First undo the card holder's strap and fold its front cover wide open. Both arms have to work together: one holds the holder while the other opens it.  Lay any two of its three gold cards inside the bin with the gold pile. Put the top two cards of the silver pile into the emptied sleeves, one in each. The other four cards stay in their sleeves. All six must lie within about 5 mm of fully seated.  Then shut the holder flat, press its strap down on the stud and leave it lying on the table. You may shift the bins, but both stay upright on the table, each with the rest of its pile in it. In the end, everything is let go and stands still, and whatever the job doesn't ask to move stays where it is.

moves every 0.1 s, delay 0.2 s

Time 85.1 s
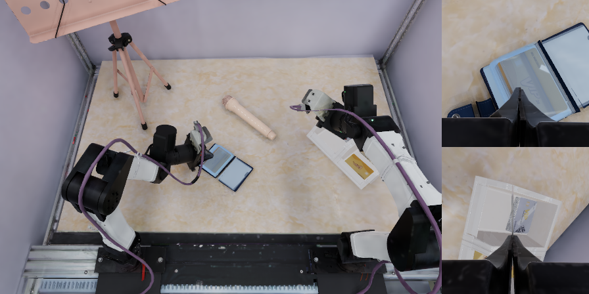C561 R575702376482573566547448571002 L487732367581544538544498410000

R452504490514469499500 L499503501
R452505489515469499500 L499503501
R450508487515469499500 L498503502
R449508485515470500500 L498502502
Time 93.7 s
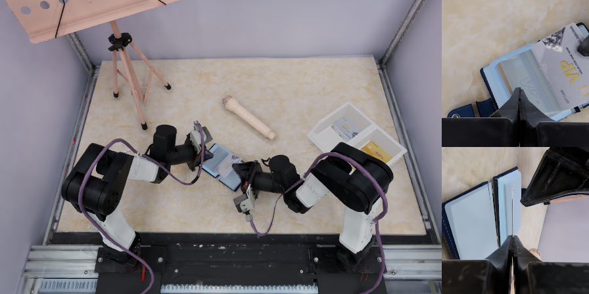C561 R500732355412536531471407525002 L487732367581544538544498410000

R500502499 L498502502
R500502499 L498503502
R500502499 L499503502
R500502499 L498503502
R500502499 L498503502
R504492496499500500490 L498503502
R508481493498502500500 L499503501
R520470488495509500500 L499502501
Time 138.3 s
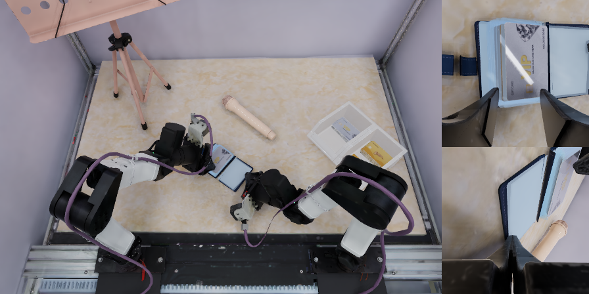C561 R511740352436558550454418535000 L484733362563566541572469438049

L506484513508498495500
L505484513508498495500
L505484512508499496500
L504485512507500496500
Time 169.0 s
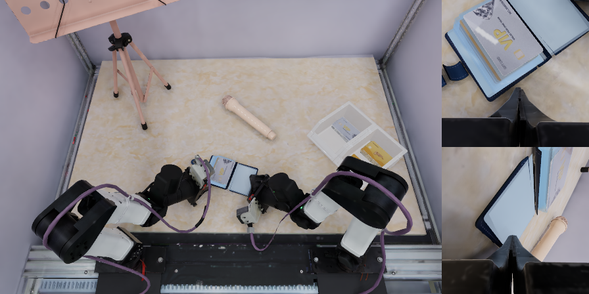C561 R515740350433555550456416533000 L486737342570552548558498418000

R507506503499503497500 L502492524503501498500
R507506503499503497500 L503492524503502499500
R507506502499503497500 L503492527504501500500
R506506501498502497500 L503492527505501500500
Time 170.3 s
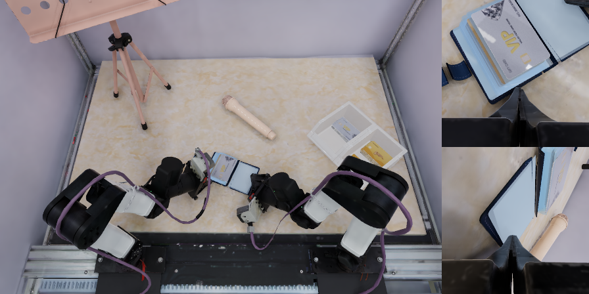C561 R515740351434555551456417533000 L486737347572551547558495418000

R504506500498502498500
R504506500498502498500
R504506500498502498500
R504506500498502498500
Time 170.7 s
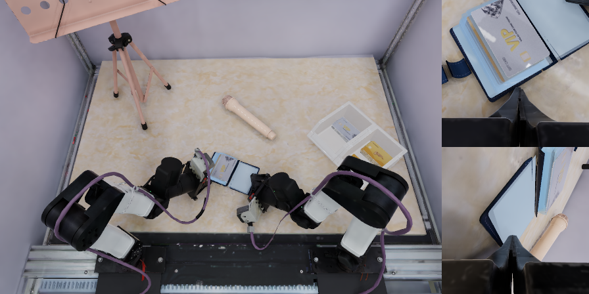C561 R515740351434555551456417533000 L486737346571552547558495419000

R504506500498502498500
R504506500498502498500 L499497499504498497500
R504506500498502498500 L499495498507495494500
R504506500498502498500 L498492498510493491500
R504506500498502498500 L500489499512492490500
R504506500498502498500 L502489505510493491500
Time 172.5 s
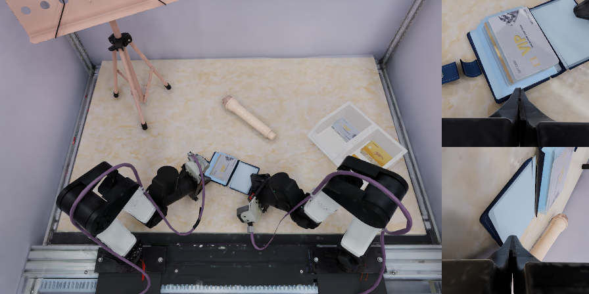C561 R515740351434555551456417533000 L485736348570541558565496424000

R504506500498501498500 L507490521505501498500
R504506499498501498500 L507490520505501498500
R503506499498501498500 L506490517505501498500
R503506498498501498500 L506490514506501499500
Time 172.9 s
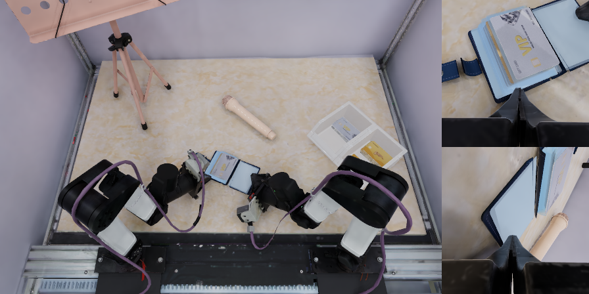C561 R516740351435555552456417533000 L485736351571541558565495424000

R503506498498501498500 L506490513506501499500
R503506498498501498500 L505490513506501499500
R503506498498501498500 L505490513506501499500
R503506498498501498500 L505490512506501499500
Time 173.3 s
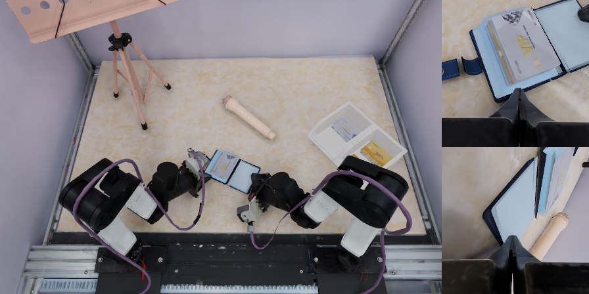C561 R516740351435555552456417533000 L485736351571540558565495424000

R502506498498500498500 L504491509505501498500
R502506498498500498500 L504491506504501498500
R502506497 L503491504504500498500
R502506497 L503491503503500498500
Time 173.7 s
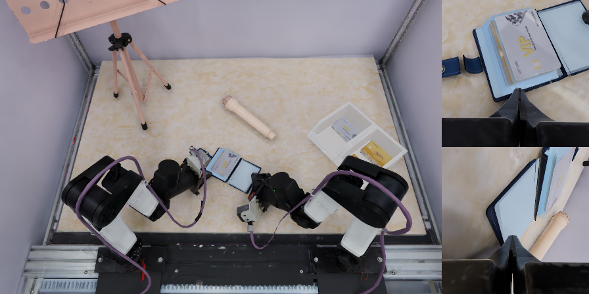C561 R516740351435555552456417533000 L486736353571540558564497424000

R502506497 L503492503503500498500
R502506497 L502493502502500498500
R502506497 L502494502
R502506497 L501496501
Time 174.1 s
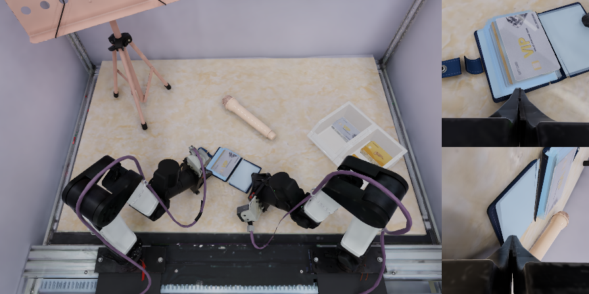C561 R516740351435555553456417533000 L486735354571538559564498423000

R502506497 L501498500
R502506497 L501498500
R501506497
R501506497
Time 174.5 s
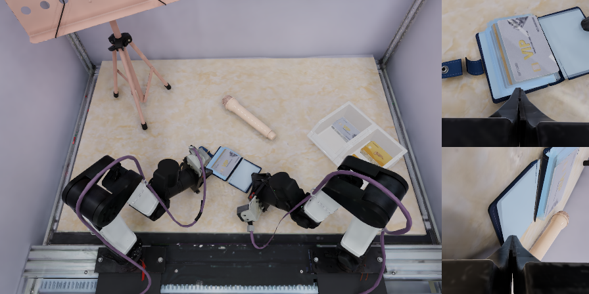C561 R516740351435555553456417533000 L486734354572537559564498423000

R502506497
R501506497
R501506497
R501506497
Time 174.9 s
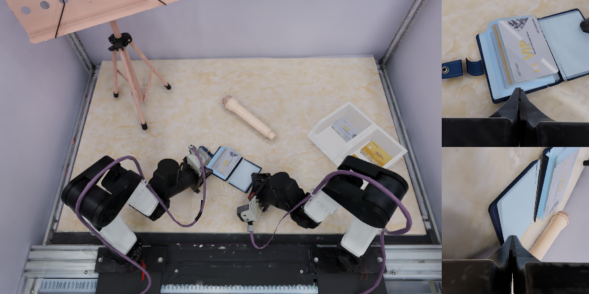C561 R516740351435555553456417533000 L487734354572537559564499423000

R501506497
R501506497 L495494497
R502506497 L491487495
R501506497 L490481502497499500514
R501506497 L489485508493497502507
R502506497 L494503508482494504518
R502506497 L499523501471492506510
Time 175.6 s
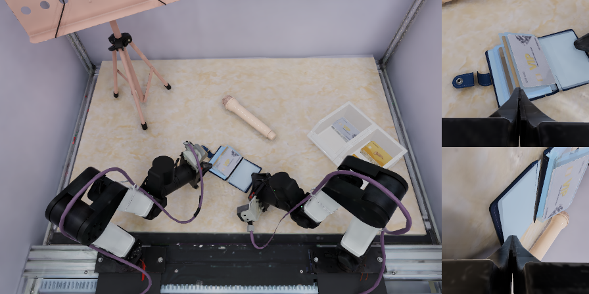C561 R516740351435555553456417533000 L486721358573527563565501424010

R501506497 L502535496463490507526
R501506497 L501538496460488507517
R502506497 L503537495460487507526
R501506497 L502540493461487508516
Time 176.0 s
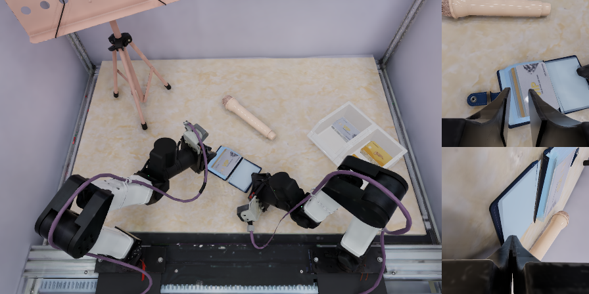C561 R516740351435555553456417533000 L489716365570535562569488429034

R501506497 L497544488466489509511
R502506497 L492544483473492509500
R502506497 L489541481480495508500
R501506497 L493538480485497508500
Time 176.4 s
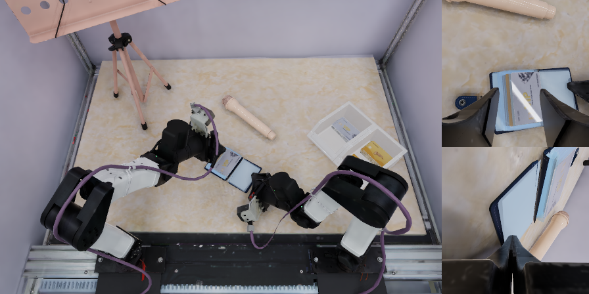C561 R516740351435555553456417533000 L492717368565549559575473440049

R502506497 L497535482488498507500
R501506497 L499534482489498507500
R501506497 L500534482490498507500
R501506497 L499534483491498506500
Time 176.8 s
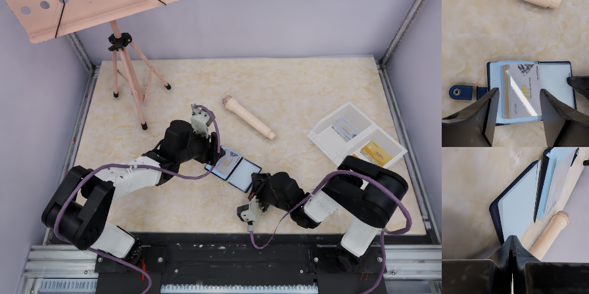C561 R516740351435555553456417533000 L493719366563552557576471442049

R502506497 L499533483491498506500
R502506497 L497532485492498506500
R502506497 L494532486492498507500
R501506497 L492531486492498507500
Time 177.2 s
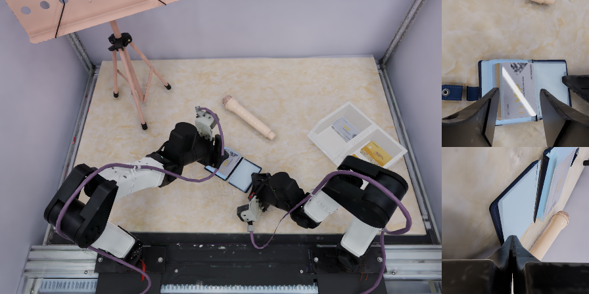C561 R516740351435555553456417533000 L495720365563553556576470442049

R501506497 L491531487492498507500
R501506497 L491531486492499507500
R502506497 L492531486492499506500
R501506497 L492528486492499506500
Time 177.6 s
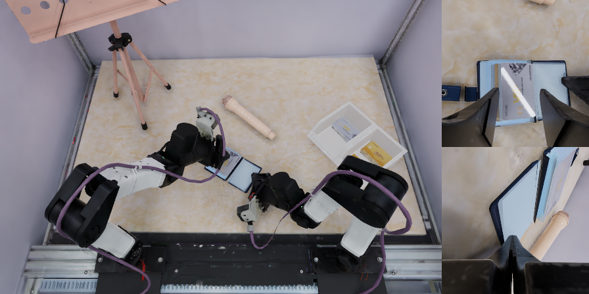C561 R516740351435555553456417533000 L495721365563553557577470443049

R501506497 L493520490494499504500
R502506497 L496509495497499503500
R501506497 L498503498
R501506497 L498502498
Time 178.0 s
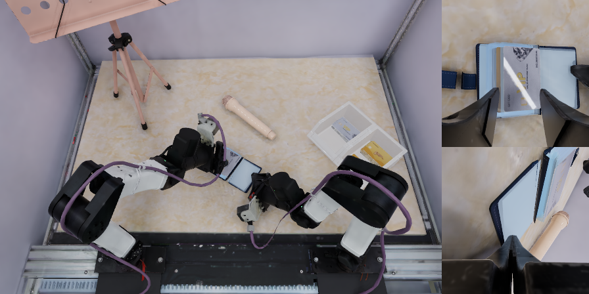C561 R516740351435555553456417533000 L493728362560559554579471446049

R502506497 L499501499
R502506497
R501506497
R501506497
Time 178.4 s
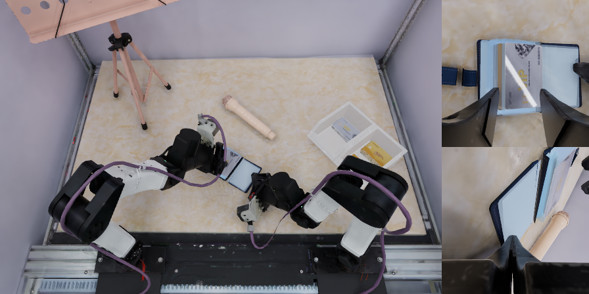C561 R516740351435555553456417533000 L493728362559561553579471446049

R501506497
R501506497 L502501501
R502506497 L502503501
R501506497 L503505501
R501505497 L503507501
R501506497 L503507502
R502506497 L503506502
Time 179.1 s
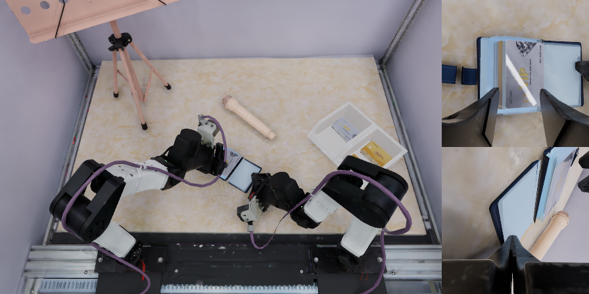C561 R516740351435555553456417533000 L493730361558562553579471446049

R501506497 L503506503
R501506497 L503505503502500498500
R501506497 L503503503502500498500
R502506497 L502502502
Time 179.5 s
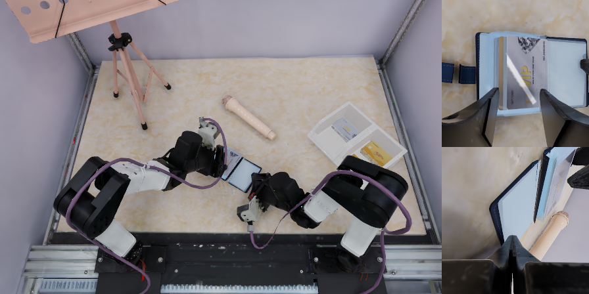C561 R516740351435555553456417533000 L493732361558562553579471447049

R502506497 L501502500
R501506497 L501502500
R501506497 L500502500
R501506497 L500502500
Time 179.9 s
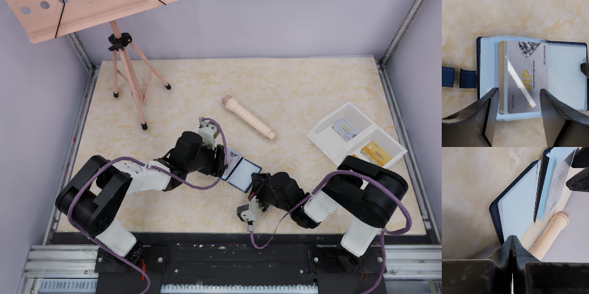C561 R516740351435555553456417533000 L493732362558561554579471446049

R502506497 L500502500
R502506497 L500502500
R502506497 L500502499
R501506497 L499502499
R501506497 L499502498
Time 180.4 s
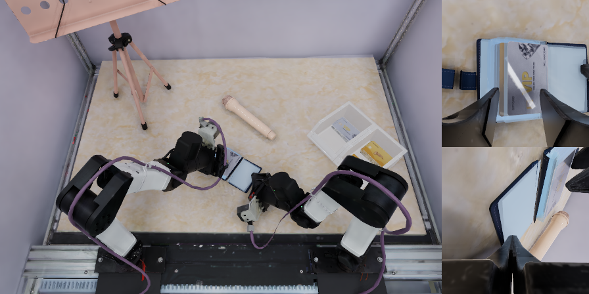C561 R516740351435555553456417533000 L494732362559560554579471446049

R501506497 L499502498
R502506497 L499502498
R501505497 L501502496499501500500
R501506497 L504502494
R501506497 L504502494
R501506497 L506502492499502501500
R501506497 L508502490499503500500
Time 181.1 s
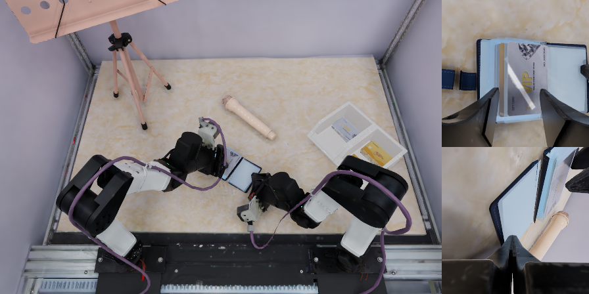C561 R516740351435555553456417533000 L494732362559560555579471446049

R502506497 L507502490499503500500
R501506497 L506502491498503500500
R502506497 L504502493498502500500
R501505497 L503502494
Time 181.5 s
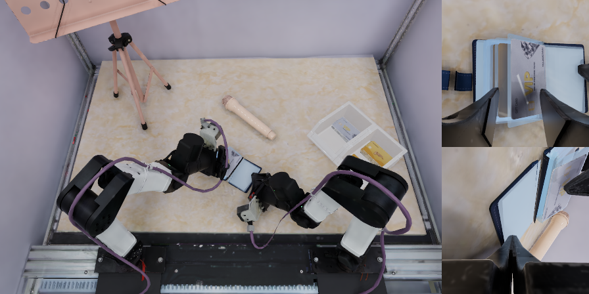C561 R516740351435555553456417533000 L495732361559559555579472445049

R501506497 L503502494
R501506497 L502502494
R501506497 L502502495
R501506497 L501502495
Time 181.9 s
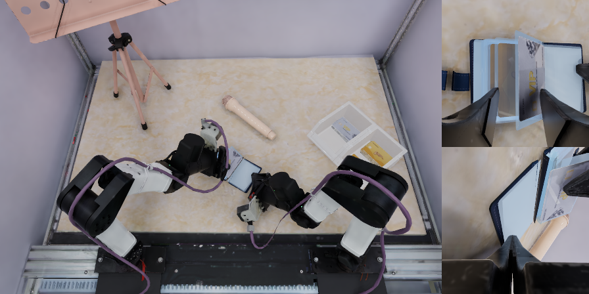C561 R516740351435555553456417533000 L495732361559559554579472445049

R501506497 L501502496
R501506497 L500502496
R501506497 L500502496
R502506497 L500502496
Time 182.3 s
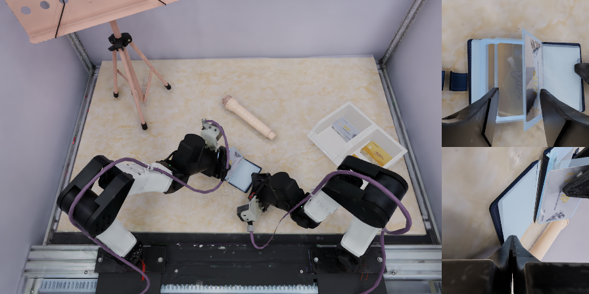C561 R516740351435555553456417533000 L496732361560559554578471445050

R502506497 L500502496
R501505497 L500502497
R502506497 L500502497
R501506497 L500502497
R501506497 L500502497
R501506497 L500502497
R502506497 L501499498497500499500
R502506497 L502495498495498498500
R501506497 L504491498494496496500
R501506497 L506487499493495494500
R501506497 L509484499494494493500
R502506497 L512480501494493492500
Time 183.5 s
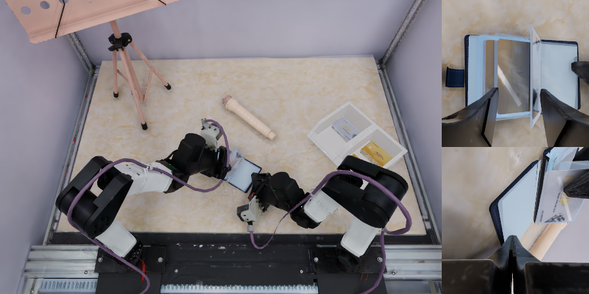C561 R516740351435555553456417533000 L496732359560562552579467448050

R502506497 L514477503498493493500
R502506497 L516472505501494494500
R501506497 L519470507506495496500
R501506497 L521467510510496498500
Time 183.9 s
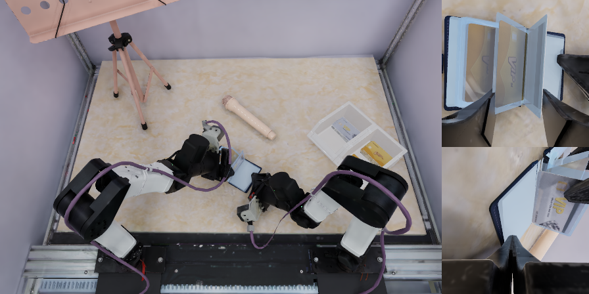C561 R516740351435555553456417533000 L499732353560566545579459454050

R501506497 L522466515514498498494
R502506497 L521465520517498498494
R501506497 L519465524519497497495
R501506497 L518466526519497496493
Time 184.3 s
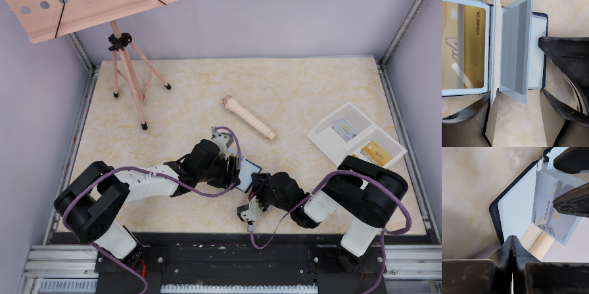C561 R516740351435555553456417533000 L504732346560570540578460452045

R502506497 L517468528519497496493
R502506497 L517469530519498496495
R502506497 L517470530520498496500
R502506497 L518471530520499496500
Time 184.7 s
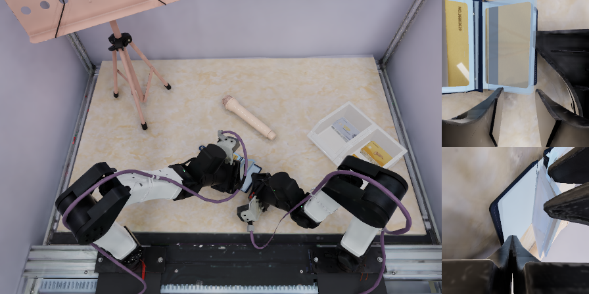C561 R516740351435555553456417533000 L506732344559570540578464449038

R501505497 L516472530519498496500
R501506497 L515472533518497495500
R502506497 L514471534517496494500
R502506497 L514470535517496493500
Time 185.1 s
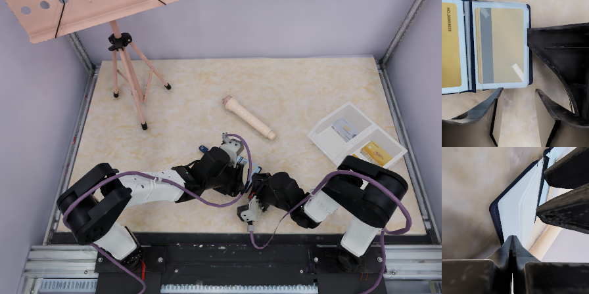C561 R516740351435555553456417533000 L508733342558571540577467446038

R501506497 L514469535516496493500
R502506497 L514469535516496493500
R502506497 L514469535516496493500
R502506497 L513472531515496493500
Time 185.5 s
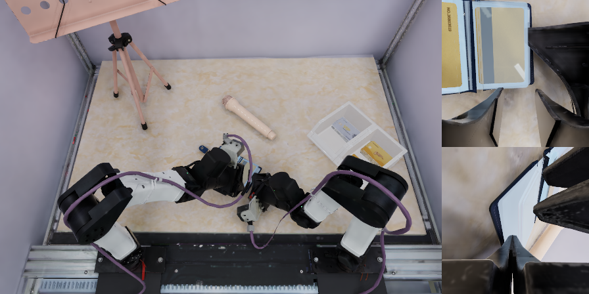C561 R516740351435555553456417533000 L508732343558570541577468445038

R501506497 L509478525512496494500
R502506497 L506485517508497495500
R501506497 L505490511505498496500
R502506497 L504493506502499496500
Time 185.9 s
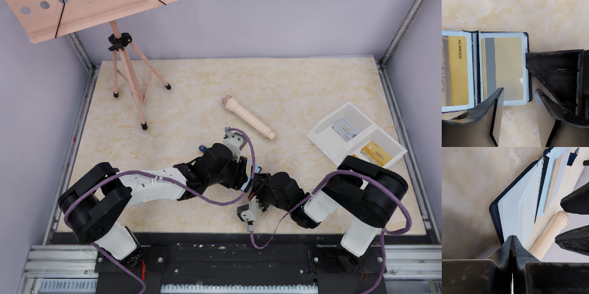C561 R516740351435555553456417533000 L510727349559563550578472443038

R502506497 L502496503
R501506497
R501506497
R502506497 L501501497
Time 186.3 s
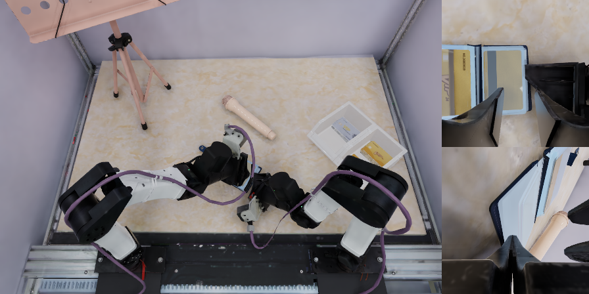C561 R516740351435555553456417533000 L511725351560560553577472443038

R502506497 L501501497
R501506497 L500501497
R501506497 L500501497
R501506497 L500501498
R501505497 L500501498
R502506497 L500501498
R501506497 L500501498
R504502497 L489499504500501501500
R506498497 L479496510501502501500
